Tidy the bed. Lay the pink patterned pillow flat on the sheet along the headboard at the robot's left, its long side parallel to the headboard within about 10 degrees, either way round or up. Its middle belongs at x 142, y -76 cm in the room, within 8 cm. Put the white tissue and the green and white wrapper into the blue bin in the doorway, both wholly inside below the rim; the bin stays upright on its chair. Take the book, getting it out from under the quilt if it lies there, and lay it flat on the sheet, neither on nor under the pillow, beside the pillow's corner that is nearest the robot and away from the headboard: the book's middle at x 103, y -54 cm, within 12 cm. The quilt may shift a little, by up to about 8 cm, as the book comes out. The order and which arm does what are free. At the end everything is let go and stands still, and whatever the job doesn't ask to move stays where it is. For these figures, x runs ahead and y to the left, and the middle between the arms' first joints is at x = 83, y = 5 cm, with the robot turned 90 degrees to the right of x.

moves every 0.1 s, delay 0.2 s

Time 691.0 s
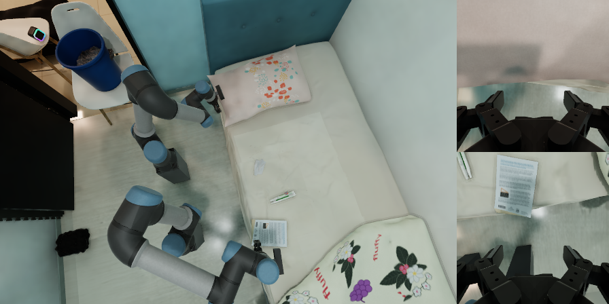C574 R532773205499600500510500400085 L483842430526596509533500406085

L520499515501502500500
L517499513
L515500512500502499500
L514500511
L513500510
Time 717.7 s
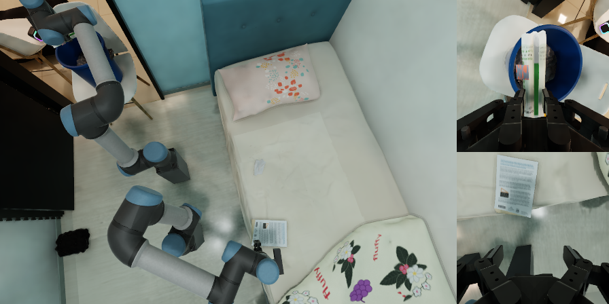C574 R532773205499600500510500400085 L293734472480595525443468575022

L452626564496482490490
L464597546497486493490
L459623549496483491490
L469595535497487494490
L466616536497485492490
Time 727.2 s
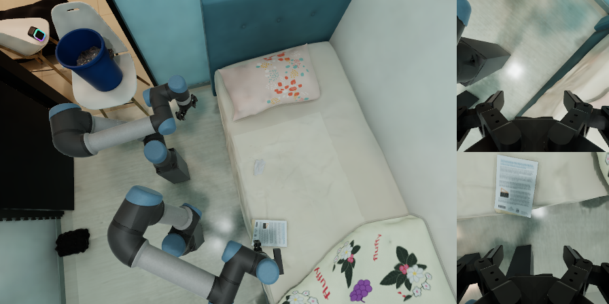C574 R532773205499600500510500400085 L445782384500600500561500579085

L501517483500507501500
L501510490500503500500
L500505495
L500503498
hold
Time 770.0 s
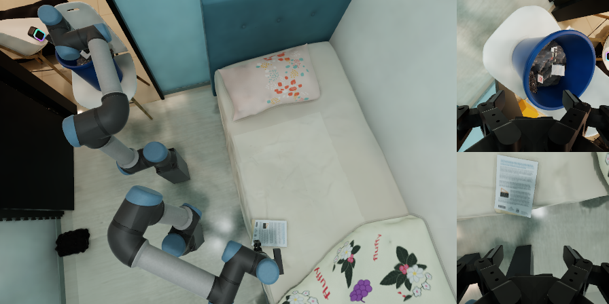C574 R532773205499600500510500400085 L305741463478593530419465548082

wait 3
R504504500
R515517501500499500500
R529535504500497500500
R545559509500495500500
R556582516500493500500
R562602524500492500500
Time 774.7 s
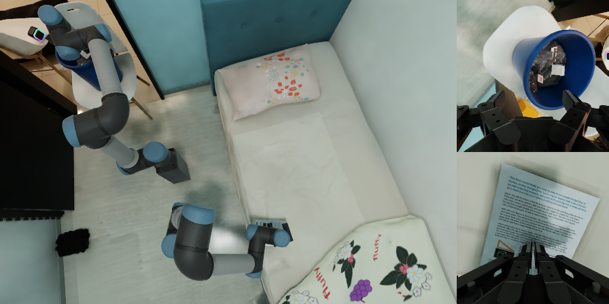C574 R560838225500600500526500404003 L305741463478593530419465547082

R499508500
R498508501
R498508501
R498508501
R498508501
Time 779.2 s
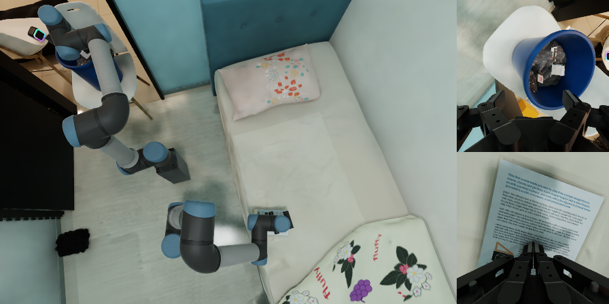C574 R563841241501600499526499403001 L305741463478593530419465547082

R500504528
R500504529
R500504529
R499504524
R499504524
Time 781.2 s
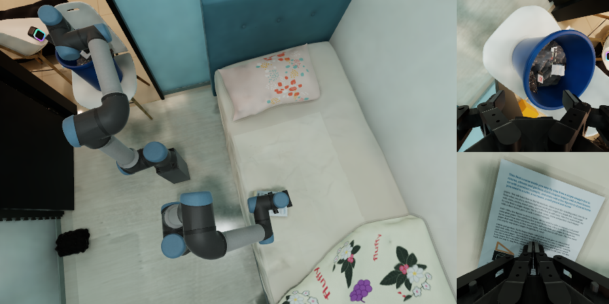C574 R563841268501600499526499403001 L305741463478593530419465547082

R494505528
R494505523
R494505523
R494505524
R493505525
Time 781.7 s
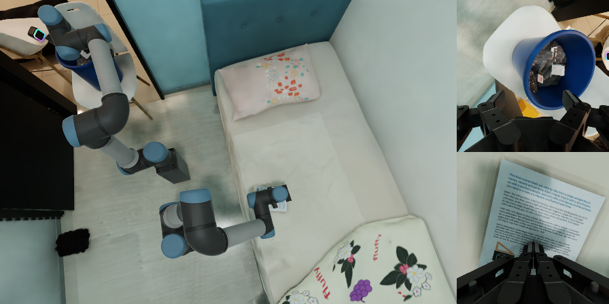C574 R563841275501600500526499403001 L305741463478593530419465547082

R493505527
R492505527
R492505528
R492505528
R492505528
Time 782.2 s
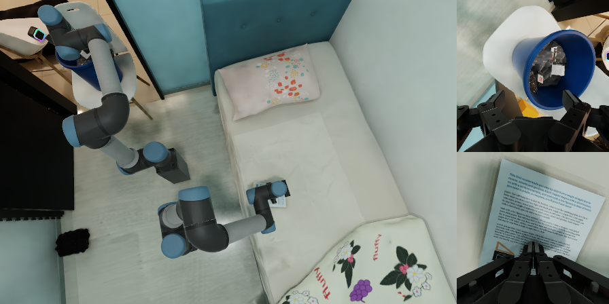C574 R562841282501600500526499403001 L305741463478593530419465547082

R493505523
R493505523
R493505523
R493505524
R493505526
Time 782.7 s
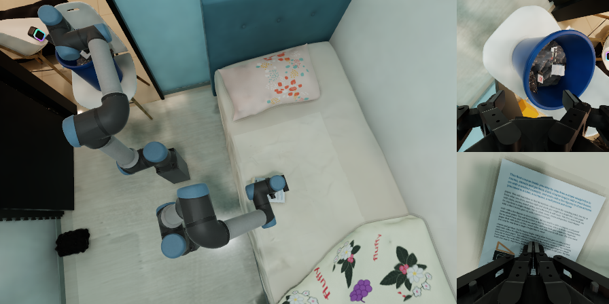C574 R560841288501600500526499403001 L305741463478593530419465547082

R493505527
R492505527
R492505528
R492505528
R493505523
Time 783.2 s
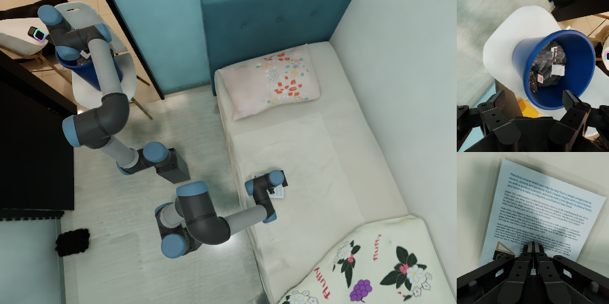C574 R559841295501600500526499403001 L305741463478593530419465547082

R493505523
R493505523
R493505524
R492505526
R492505527
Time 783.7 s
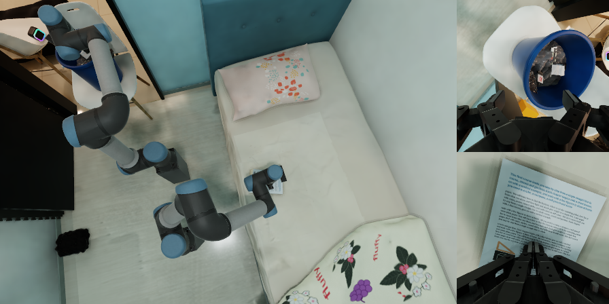C574 R558841302501600500526499403001 L305741463478593530419465547082

R492505527
R492505527
R492505527
R493505522
R493505523
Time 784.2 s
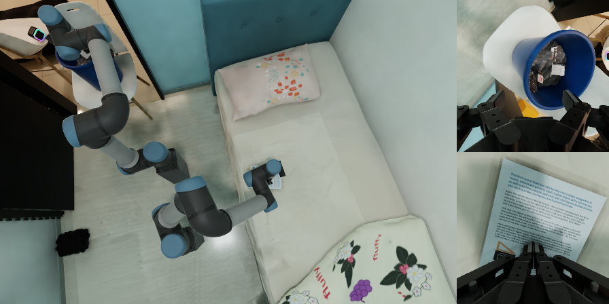C574 R557841309501600500526499403001 L305741463478593530419465547082

R493506523
R493506524
R492506526
R492506527
R492506527
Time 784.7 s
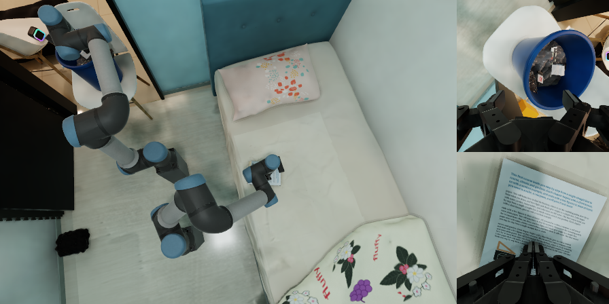C574 R556841315501600500526499403001 L305741463478593530419465547082

R491506527
R491506527
R492506522
R492506522
R492506523
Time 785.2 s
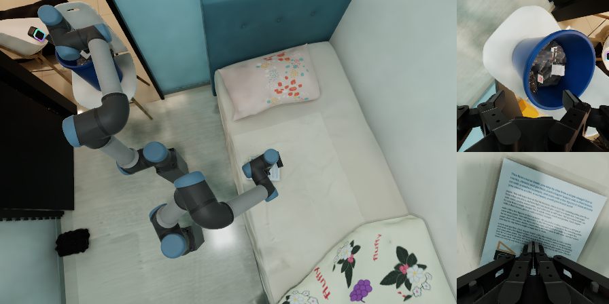C574 R555841322501600500526500403001 L305741463478593530419465547082

R492506524
R492506526
R492506527
R491506527
R491506527
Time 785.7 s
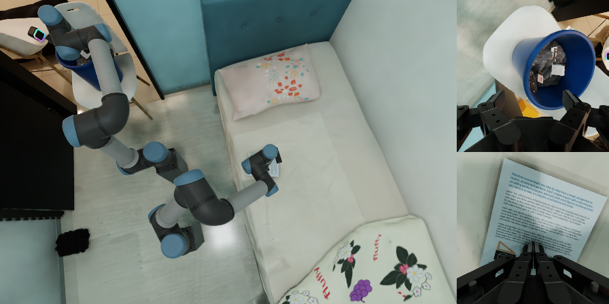C574 R553841328501600500526500403001 L305741463478593530419465547082

R491506527
R492506522
R492506522
R492506523
R492506524
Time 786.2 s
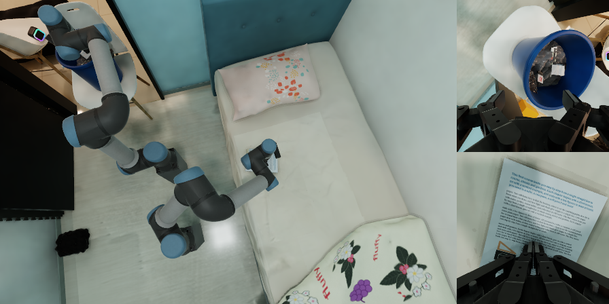C574 R552841336501600500526500403001 L305741463478593530419465547082

R492506526
R492506526
R492506525
R492506524
R492506523
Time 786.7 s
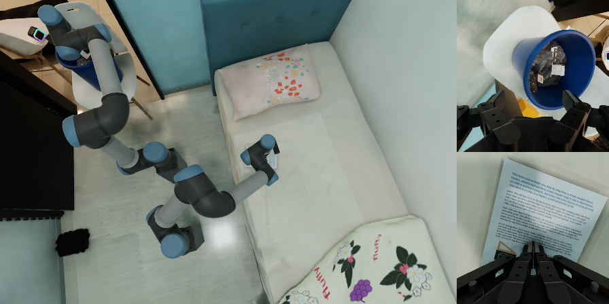C574 R551841343501600500526500403001 L305741463478593530419465547082

R492506521
R493506518
R493507516
R494507515
R494507514
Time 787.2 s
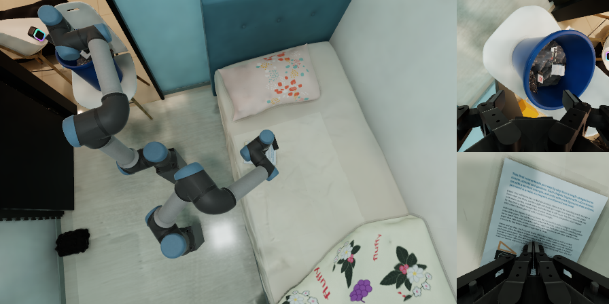C574 R550841348501600500526500403001 L305741463478593530419465547082

R494507513
R494507513
R494507512
R494507511
R494507510
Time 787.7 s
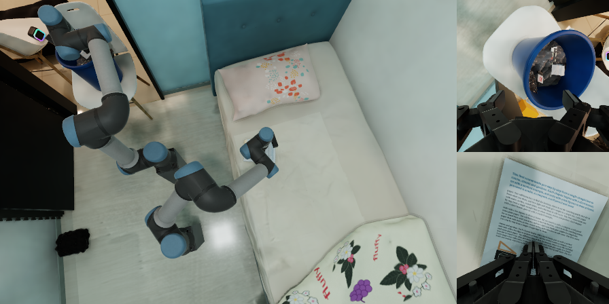C574 R550841351501600500526500403001 L305741463478593530419465547082

R494507509
R494507508
R494506508
R494506507
R494507507
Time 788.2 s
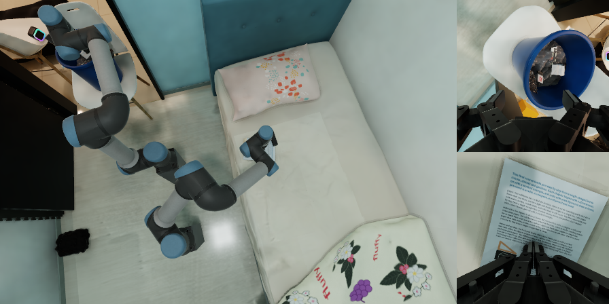C574 R549841354501600500526500403001 L305741463478593530419465547082

R494507507
R495507506
R495507506
R495507506
R495507506
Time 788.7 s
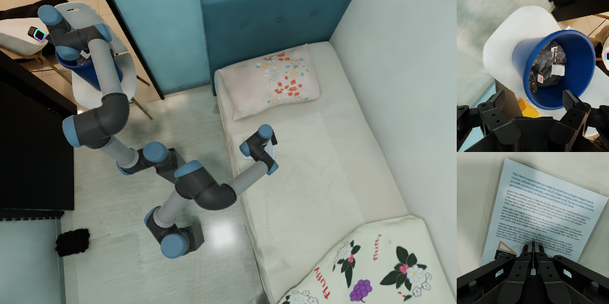C574 R549841355501600500526500403001 L305741463478593530419465547082

R495507506
R495507507
R494507506
R495507506
R495507504
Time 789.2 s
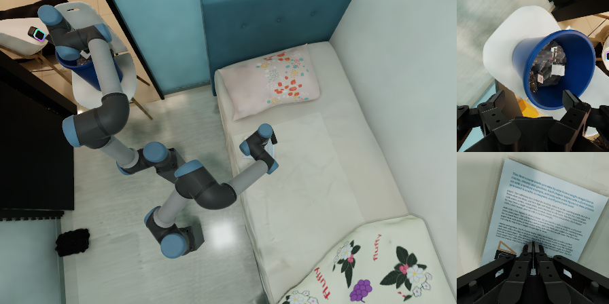C574 R549841356501600500526500403001 L305741463478593530419465547082

R495507503
R495507503
R500500500500500500499
hold
R500499500
R500498500
R499499500
R499499500
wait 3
R500484500
R500470499
R498450487500500500514
R497435476500500500511
R495432457500500500531
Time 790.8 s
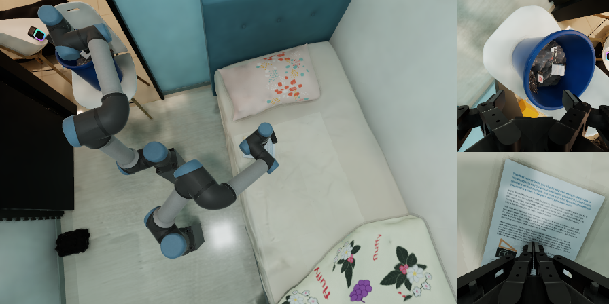C574 R548838356501600500526499403001 L305741463478593530419465547082

R492433441500500500531
R493451449500500500540
R492455441500500500540
R491456436500500500528
R490453428500500500540
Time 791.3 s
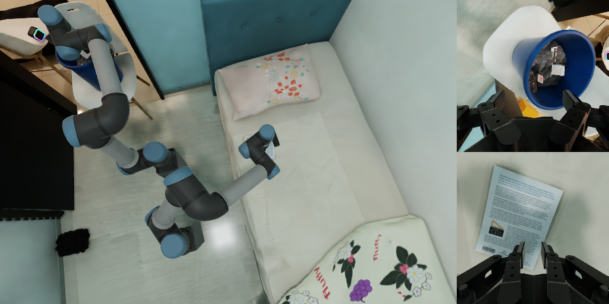C574 R547819345501600500526499403028 L305741463478593530419465547082

R489450421501500500529
R491461438501500499533
R492466445501500499533
R492470451500500499521
R495478464500500500512
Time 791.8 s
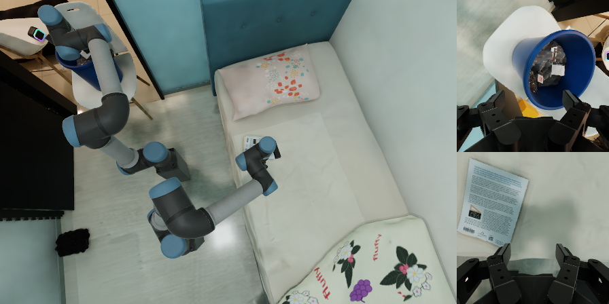C574 R544806324501600500526500403069 L305741463478593530419465547082

R496485475
R498491485
R499496493
R500498497
hold
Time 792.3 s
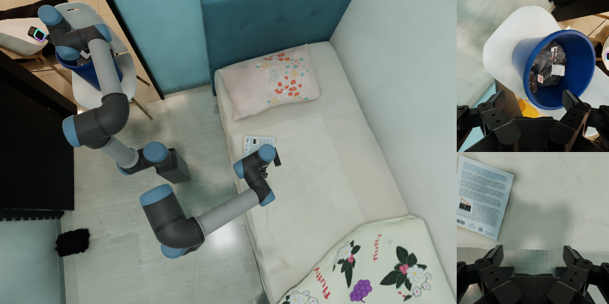C574 R542800314501600500526500403085 L305741463478593530419465547082

hold
hold
hold
hold
hold
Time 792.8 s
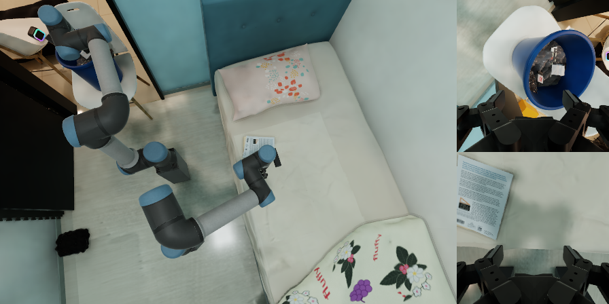C574 R542799314501600500526500403085 L305741463478593530419465547082

hold
hold
hold
hold
hold
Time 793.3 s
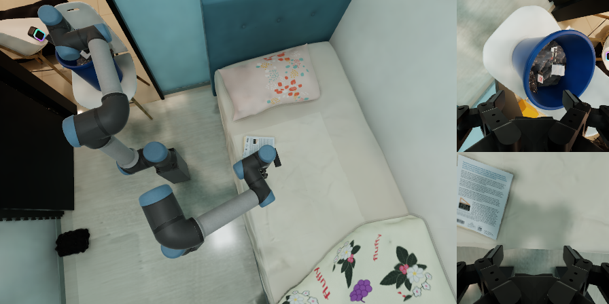C574 R542799314501600500526500403085 L305741463478593530419465547082

hold
hold
hold
hold
